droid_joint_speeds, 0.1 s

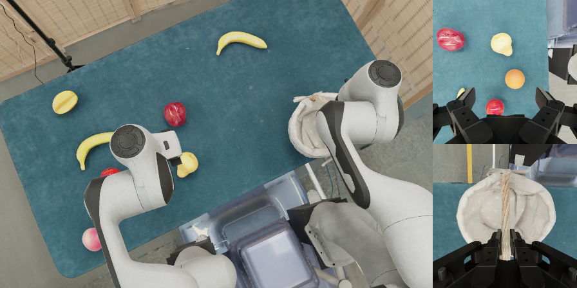R joints -22 -41 12 -158 8 117 109, 319 -303 272, 0 0 -100, -17 99 0, 12. L joints 0 -40 -1 -153 -1 113 44, 335 244 305, 0 -1 -100, -100 -1 0, 85. Camera 150 127 1332, 18 -6 -98, -31 -95 0

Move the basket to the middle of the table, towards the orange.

[0.18, 0.20, 0.20, 0.15, 0.06, 0.07, 0.09, 0.99, 0.00, 0.00, 0.00, 0.00, 0.00, 0.00, 0.00, 0.00]
